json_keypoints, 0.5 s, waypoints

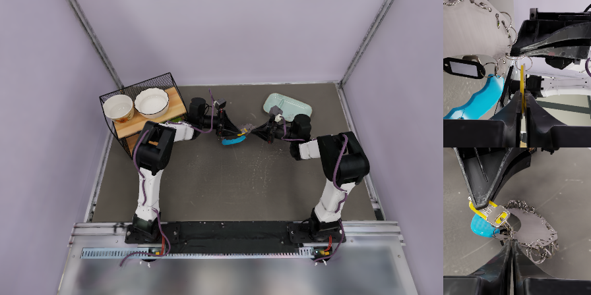R 386 -93 113, 36 93 -8, 93 -37 -4, 2. L 380 -26 122, 0 -99 -16, -1 -16 99, 4. Camera -165 16 960, 49 3 -87, 0 -100 -3
{"right": {"points": [342.0, -204.0, 123.0, 375.4, -88.6, 113.6, 396.0, -96.8, 112.8]}, "left": {"points": [379.6, 92.1, 141.5, 379.5, -28.2, 133.8, 379.8, -24.3, 110.2]}}

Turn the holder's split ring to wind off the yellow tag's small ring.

{"right": {"points": [344.2, -209.5, 126.4, 387.2, -97.5, 116.8, 405.2, -106.2, 116.4]}, "left": {"points": [379.4, 89.3, 140.8, 379.6, -30.8, 131.4, 379.3, -27.6, 111.6]}}
